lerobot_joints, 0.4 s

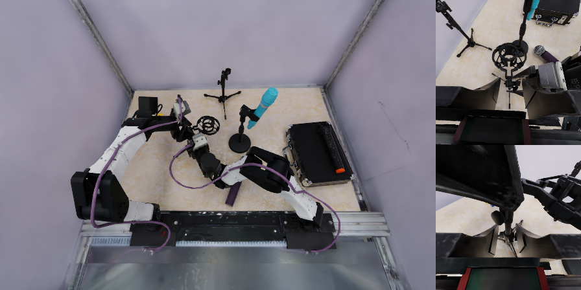R joints 64 132 68 69 37 -5, 341 163 101, 89 45 4, 45 -89 2, 40. L joints -6 81 63 -29 51 42, 339 157 199, 34 -81 -48, -92 -38 -1, 56. Camera -109 18 862, 49 4 -87, 1 -100 -4
{"right_j1.pos": 64.4, "right_j2.pos": 132.4, "right_j3.pos": 68.0, "right_j4.pos": 69.0, "right_j5.pos": 37.5, "right_j6.pos": -4.7, "right_grip.pos": 45, "left_j1.pos": -5.9, "left_j2.pos": 81.4, "left_j3.pos": 63.1, "left_j4.pos": -29.0, "left_j5.pos": 50.5, "left_j6.pos": 41.6, "left_grip.pos": 63}

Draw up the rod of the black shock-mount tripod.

{"right_j1.pos": 64.4, "right_j2.pos": 132.4, "right_j3.pos": 68.0, "right_j4.pos": 69.0, "right_j5.pos": 37.5, "right_j6.pos": -4.7, "right_grip.pos": 44, "left_j1.pos": -6.2, "left_j2.pos": 82.0, "left_j3.pos": 62.2, "left_j4.pos": -29.0, "left_j5.pos": 50.1, "left_j6.pos": 41.5, "left_grip.pos": 62}
